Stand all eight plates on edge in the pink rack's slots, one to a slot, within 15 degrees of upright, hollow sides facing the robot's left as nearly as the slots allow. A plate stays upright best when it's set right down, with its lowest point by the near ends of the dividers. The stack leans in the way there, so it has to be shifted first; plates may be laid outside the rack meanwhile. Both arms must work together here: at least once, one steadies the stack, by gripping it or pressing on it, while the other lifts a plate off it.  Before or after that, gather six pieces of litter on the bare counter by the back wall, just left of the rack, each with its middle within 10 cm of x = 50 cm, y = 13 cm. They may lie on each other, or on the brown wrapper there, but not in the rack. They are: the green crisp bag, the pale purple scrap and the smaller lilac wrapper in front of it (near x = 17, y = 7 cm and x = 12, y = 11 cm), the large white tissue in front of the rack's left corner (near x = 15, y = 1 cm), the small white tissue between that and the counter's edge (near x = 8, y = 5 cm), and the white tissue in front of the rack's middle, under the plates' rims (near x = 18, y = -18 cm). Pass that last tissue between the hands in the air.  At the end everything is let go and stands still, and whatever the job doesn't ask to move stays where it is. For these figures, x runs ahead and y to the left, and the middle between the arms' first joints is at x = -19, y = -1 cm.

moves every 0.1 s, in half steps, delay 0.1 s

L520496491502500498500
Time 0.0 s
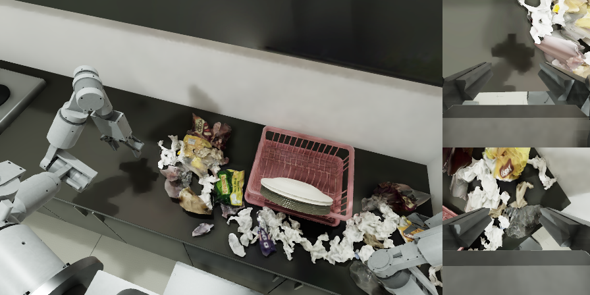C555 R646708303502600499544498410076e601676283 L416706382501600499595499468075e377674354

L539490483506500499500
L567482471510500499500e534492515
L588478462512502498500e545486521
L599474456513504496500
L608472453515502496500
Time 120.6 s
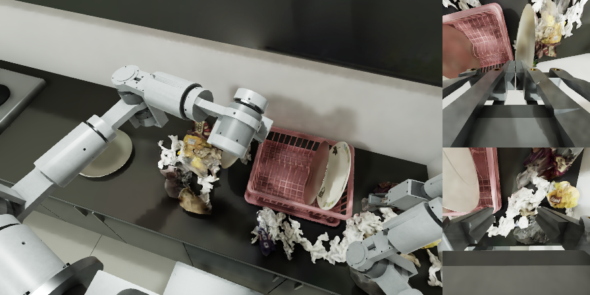C555 R622695324505599515595500469067e586671287 L526662370514589544411492544001e450606364

L641480460493504463499
L642484458493504463499
L627496462495504467499
L608510467496504473499
L580534475497504481499
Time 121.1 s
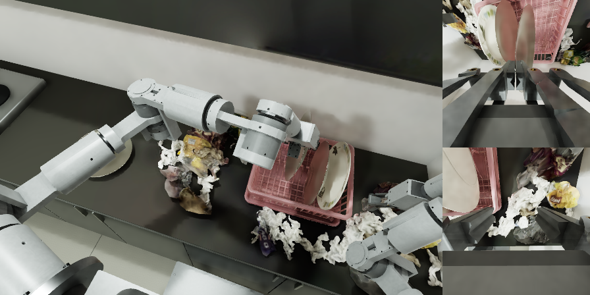C555 R622695324505599515595500469067e586671287 L563657360545581538415525546001e459609358

L557554482499502490499
L536552487
L522546491
L510524497
L502506500e500490500
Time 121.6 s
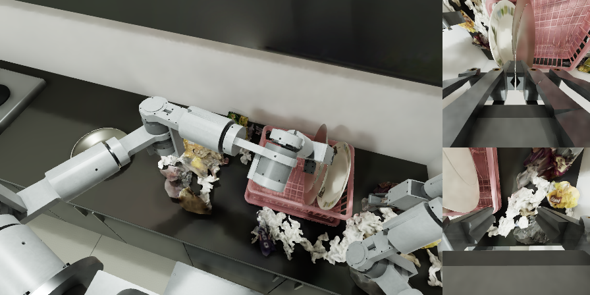C555 R622695324505599515595500469067e586671287 L574669356550578537417531547001e463617353

Le500488502
hold
hold
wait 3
L498520502
L496542501498502500499
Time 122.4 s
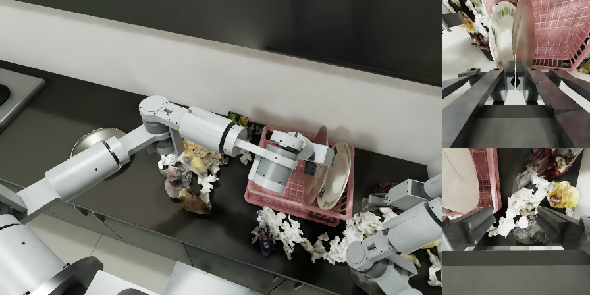C555 R622695324505599515595500469067e586671287 L575670356551578537418531547001e463617353

L496550501
L496548501
L496540499
L496534499e493506505
L496528501e493500507
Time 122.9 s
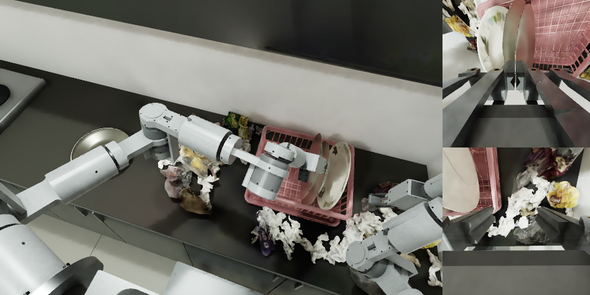C555 R622695324505599515595500469067e586671287 L574682356551578535418532547001e461624354

L495522503
L498512502
hold
hold
hold
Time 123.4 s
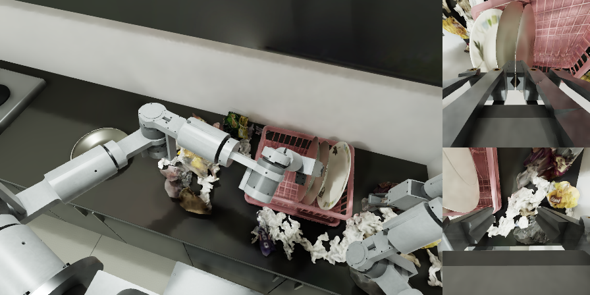C555 R622695324505599515595500469067e586671287 L573686357551579536418532547001e460625355

hold
L500500500500500500514
L500500500500500498514
L500500500500500500512
hold
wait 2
